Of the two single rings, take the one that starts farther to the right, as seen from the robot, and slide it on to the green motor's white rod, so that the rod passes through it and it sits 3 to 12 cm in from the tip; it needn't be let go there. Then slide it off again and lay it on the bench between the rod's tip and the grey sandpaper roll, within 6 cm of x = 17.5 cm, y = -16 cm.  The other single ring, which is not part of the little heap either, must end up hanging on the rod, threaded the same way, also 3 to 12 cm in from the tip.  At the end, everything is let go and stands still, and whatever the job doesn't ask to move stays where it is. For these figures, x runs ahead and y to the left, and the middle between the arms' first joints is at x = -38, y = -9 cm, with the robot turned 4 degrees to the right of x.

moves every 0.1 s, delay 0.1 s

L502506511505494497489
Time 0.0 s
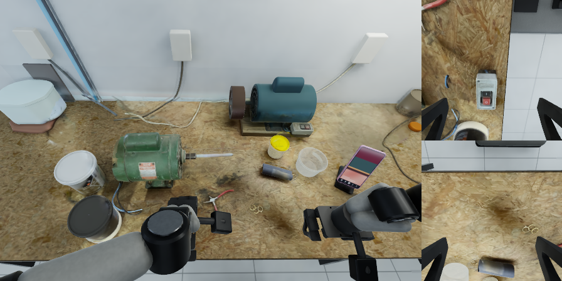C553 R574637283496600500400496498090e636582223 L486638280500600500502500400089e431552228

L504514520510489495489
L505520522512486494483
L506522519510486493489
L505521521511487493483e501522507
L504521521511487493489e503521507
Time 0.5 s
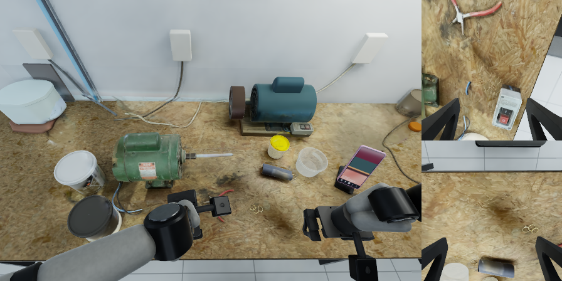C553 R574637283496600500400496498090e636582223 L488643293507597521523519404063e431561230

L505520522511487493483
L507518525512486493489
L507522520511486493483
L508522519511487493489
L507521520510487493484e508535501
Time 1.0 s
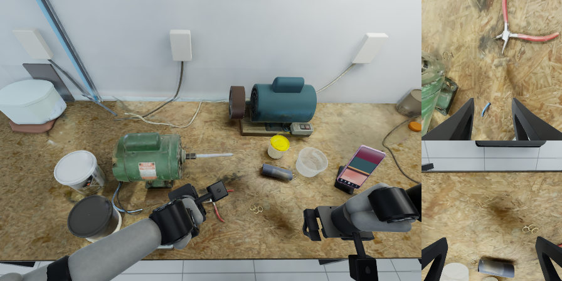C553 R574637283496600500400496498090e636582223 L490651306510589545547536419034e432576232

L506521521510486493490e511538499
L505518521510485493486
L505519519509484493492
L503520517508483495492e526561485
L502518517508483495500e536571477
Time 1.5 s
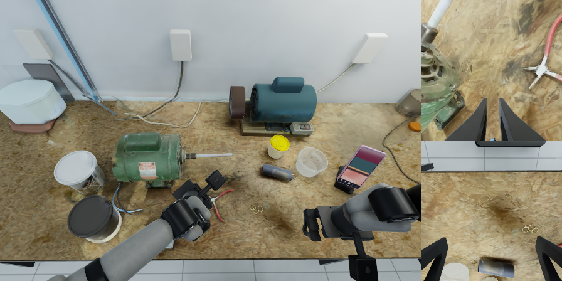C553 R574637283496600500400496498090e636582223 L490657320504576564570544443011e440595231

L505522509505483495500
L508525505502483494500
L501517512503481496493e556547487
L497513514504480497493
L503514511502481495500
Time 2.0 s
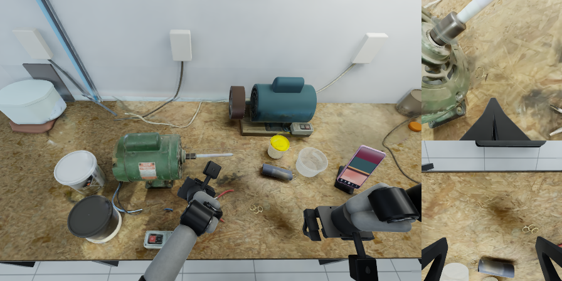C553 R574637283496600500400496498090e636582223 L489663329486568572586544475000e462622224

L499514509501480497500
L496511510501479497500
L499512510501480497500
L502509505501489498500
L503507504501490498500
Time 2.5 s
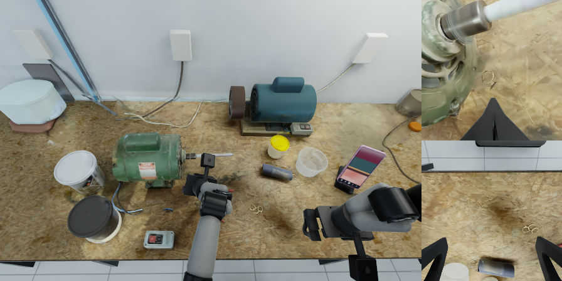C553 R574637283496600500400496498090e636582223 L487668335466567566591540505000e490631226

L497507505501488499500e542496508
L501508506500488498500
L505506503500494497500
L501504502500494499500
L497502502501493501500e526492507
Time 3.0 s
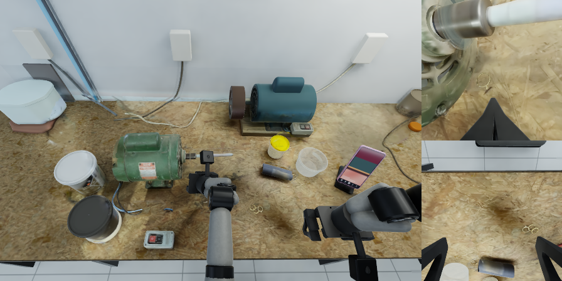C553 R574637283496600500400496498090e636582223 L486671338458568561590537521000e505629230

L501504503500493500500e527491508
L505508502499494498500
L501506502500494499500
L500502503501494500500
L501501502501496500500
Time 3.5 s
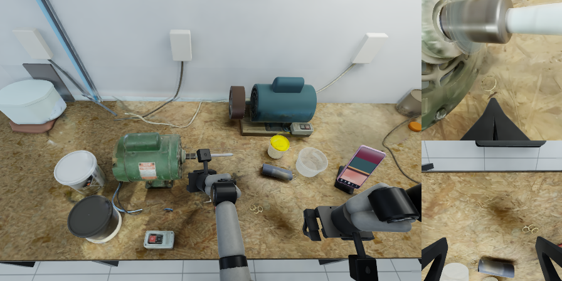C553 R574637283496600500400496498090e636582223 L484673340452567556587537531000e515625234

L502501500
Le506497501
L499501498e506497501
L503503498
L502504498
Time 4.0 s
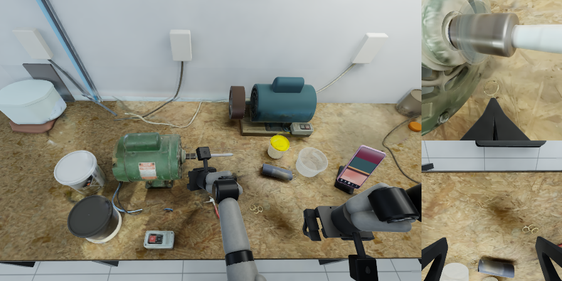C553 R574637283496600500400496498090e636582223 L484672341450566555586537534000e518622236

L501503499
hold
hold
hold
hold
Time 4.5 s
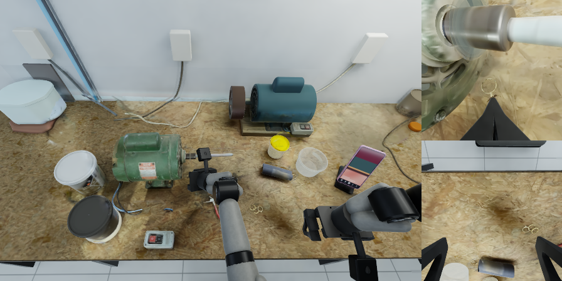C553 R574637283496600500400496498090e636582223 L484672340450567555586537534000e519622235

L499501501
L497502503
L497501504
L497498505
L497495508e504494507
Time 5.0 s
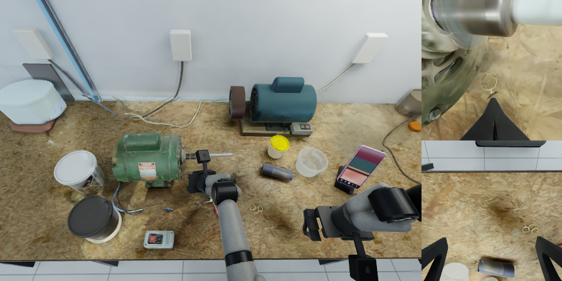C553 R574637283496600500400496498090e636582223 L484675340450568554586537534000e519622236

L496498507e505494507
L498499506
L499497507
L497497507
L497497507
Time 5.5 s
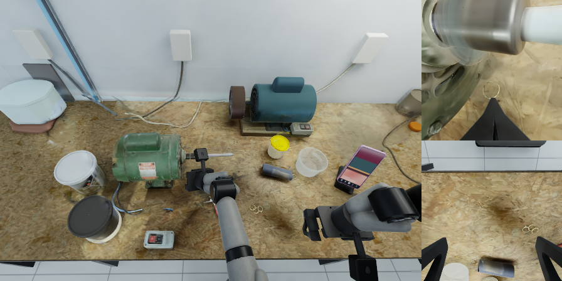C553 R574637283496600500400496498090e636582223 L482675342450567554586537534000e519621238

L496498507
L497498506
L497498506
L497499506
L496499506
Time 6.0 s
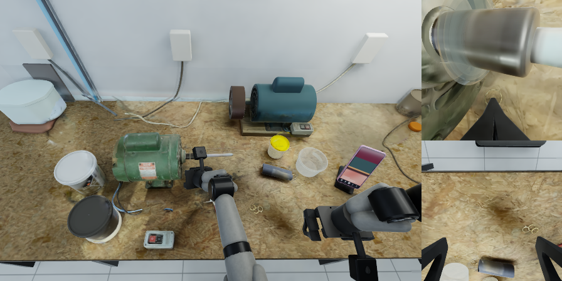C553 R574637283496600500400496498090e636582223 L480676343449567554586538534000e518620240

L498498506
L499499505
L499501504
L499501502
L499500502
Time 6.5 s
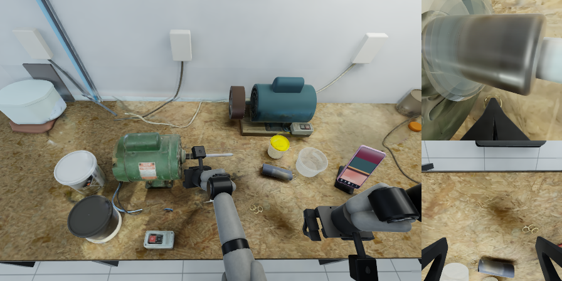C553 R574637283496600500400496498090e636582223 L480677345450567554586537534000e518619242

L499500502
L499500502
L498500502
L498499502
L498500502
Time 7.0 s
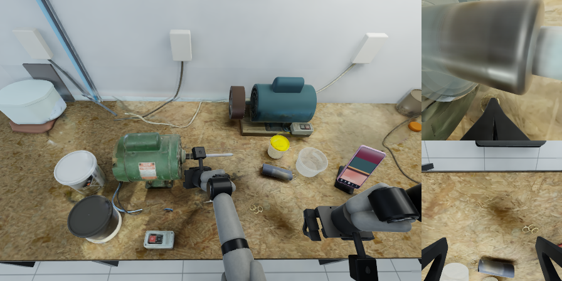C553 R574637283496600500400496498090e636582223 L480678345450567555587537533000e517619242

L499500502
L499501501
L498501500
L498502499
L498503499
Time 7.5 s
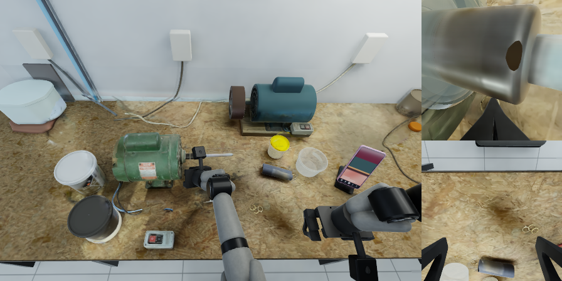C553 R574637283496600500400496498090e636582223 L480678346450567555587537533000e517618242

L498503499
L500500500
L500500500
hold
hold
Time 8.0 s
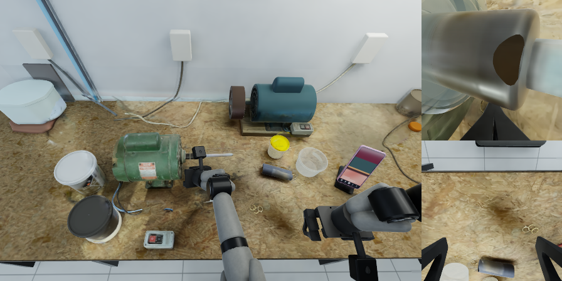C553 R574637283496600500400496498090e636582223 L480678346450567555587537533000e517618243

hold
L498500499
L496498499
L496499500
L496499501
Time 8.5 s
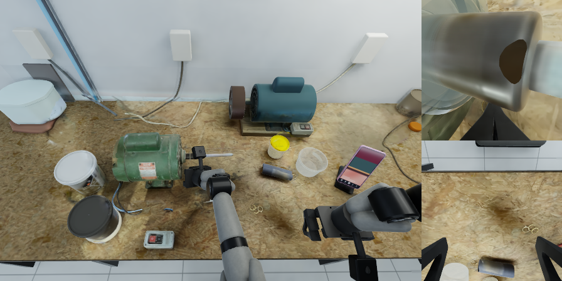C553 R574637283496600500400496498090e636582223 L480678346450567555587537534000e517618243

L497500501
L498501500
hold
hold
hold
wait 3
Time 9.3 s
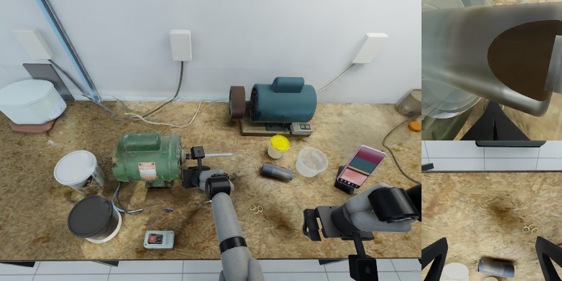C553 R574637283496600500400496498090e636582223 L479678346450567555586537534000e517619243

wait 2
L504500498
L507500496
L511500494499502499500
L514500492498503498500
L517501491495504495500
L517501490494505495500
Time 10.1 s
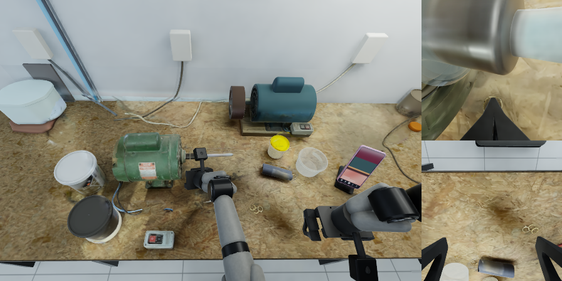C553 R574637283496600500400496498090e636582223 L482678344453569555588535531000e518620240

L519501490493506494500
L519501489493506495500
L517500490493505496500
L517500491494505496500
L511500494496503497500
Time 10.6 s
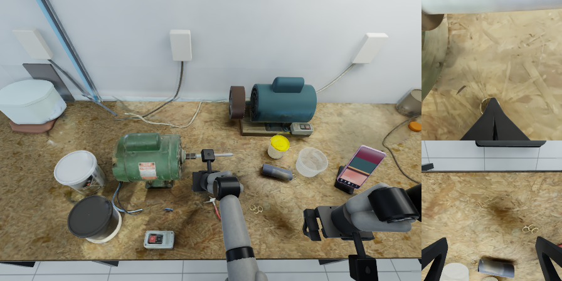C553 R574637283496600500400496498090e636582223 L492678339466579551594528518000e518621237

L508500494497503499500
L510499495497503499500
L510500495496502499500
L508500496497502498500
L506499498e495502499
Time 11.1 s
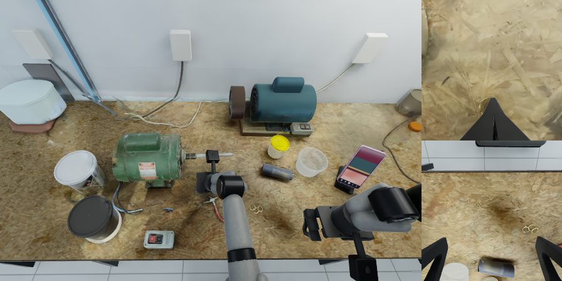C553 R574637283496600500400496498090e636582223 L496678337471583547596525513000e518622236

L505499498
L505499498499501500500
L507499497498501499500
L507499497498501499500
L507499498498502499500
